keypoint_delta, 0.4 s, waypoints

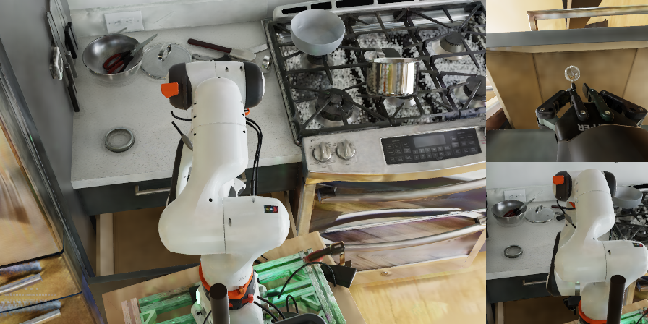R -67 1595 988, 1 100 2, -100 1 -10, 24. Camera 1381, 0 78 62, 100 0 0

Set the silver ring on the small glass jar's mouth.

R500295494493500494502499495
